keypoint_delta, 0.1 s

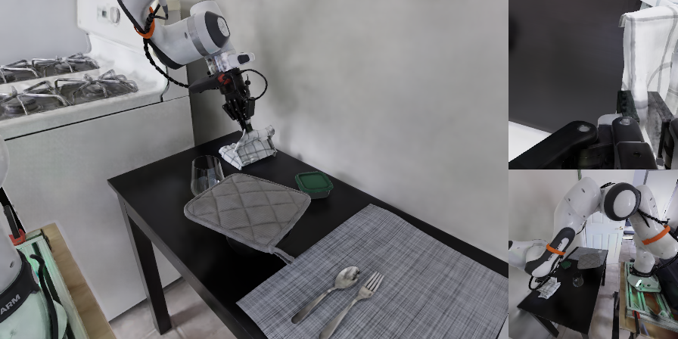R -20 392 850, 34 92 -21, -63 39 67, 9. Camera 509, 0 54 84, 100 -1 0

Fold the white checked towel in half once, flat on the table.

R503503511507499506519493494
